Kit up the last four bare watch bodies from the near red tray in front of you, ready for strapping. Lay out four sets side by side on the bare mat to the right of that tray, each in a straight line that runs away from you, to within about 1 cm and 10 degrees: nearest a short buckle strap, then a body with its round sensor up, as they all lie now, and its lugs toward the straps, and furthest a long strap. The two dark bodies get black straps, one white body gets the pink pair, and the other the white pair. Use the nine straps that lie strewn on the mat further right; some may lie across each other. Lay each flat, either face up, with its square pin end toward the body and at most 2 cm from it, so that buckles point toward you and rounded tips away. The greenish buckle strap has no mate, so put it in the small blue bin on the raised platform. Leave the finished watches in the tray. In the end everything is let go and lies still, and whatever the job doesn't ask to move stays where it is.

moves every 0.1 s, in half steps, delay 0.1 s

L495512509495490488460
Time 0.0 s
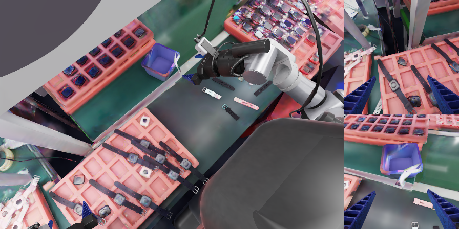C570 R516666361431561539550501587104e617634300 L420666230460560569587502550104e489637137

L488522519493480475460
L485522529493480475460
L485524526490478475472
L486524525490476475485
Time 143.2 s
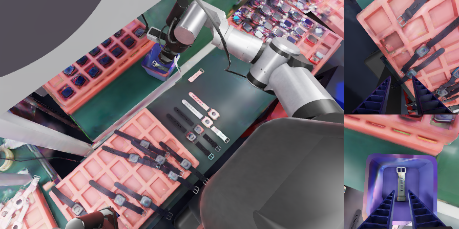C570 R490679377458589520542500591028e570615329 L458677219500600500473500596044e445620157

R496462502
R496486502
hold
hold
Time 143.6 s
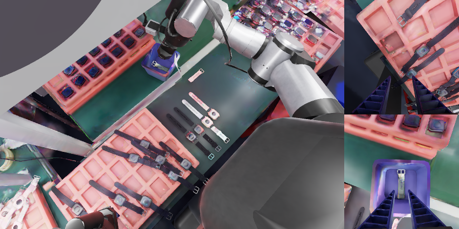C570 R489672377458588520542499591028e570613330 L458677219500600500473500596044e445620157

R499500499479542511500
R499500499460582521500
R504502501454594521500
R504502501453594520500
R501500501454594521500
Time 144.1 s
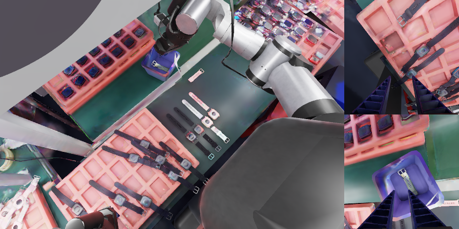C570 R489672377457588520582529549028e570615329 L458677219500600500473500596044e445620157

R501500501454596521500
R518492500468562512512
R537480501482528502512
R555480504486524498507
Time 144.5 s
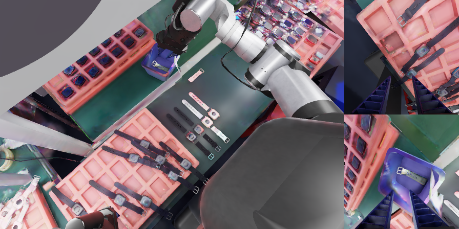C570 R491671377459589519589544490036e571617329 L458677219500600500473500596044e445620157

R565486502481528497500
R569494500481530497500
R570496503484530497500
R569502500483530495500
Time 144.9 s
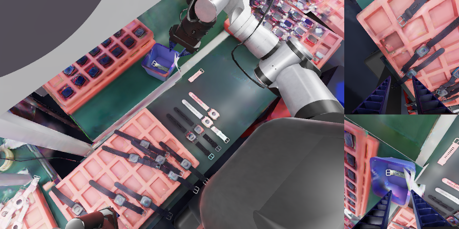C570 R504668377464592515586539466040e578616329 L458677219500600500473500596044e445620157

R568504502483530495500
R562514502483532495500
R557524502483534495500
R545538500484534494500
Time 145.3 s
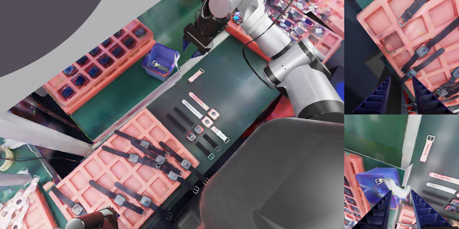C570 R517670377470595511576530443040e585616329 L458677219500600500473500596044e445620157

R537548501484532494500
R525560499484532494500
R518566500485534492500
R513570498485532492500
